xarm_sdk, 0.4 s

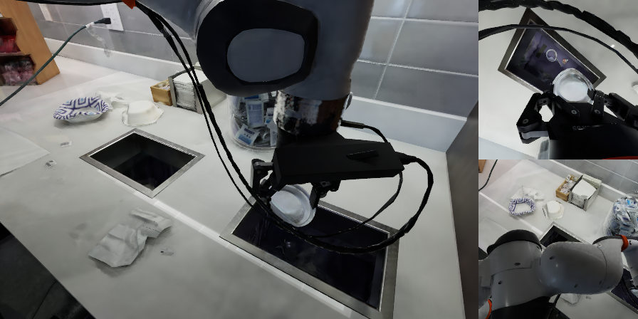R 524 -484 59, -1 0 -100, -65 76 0, 79. Camera 245 -575 381, 64 46 -61, 58 -82 -1
arm.set_servo_cartesian([523.5, -484.5, 59.3, 179.8, -0.6, -139.1])
arm.set_gripper_position(761)

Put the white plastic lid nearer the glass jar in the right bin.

arm.set_servo_cartesian([525.1, -485.1, 59.6, 179.7, -0.2, -138.9])
arm.set_gripper_position(378)
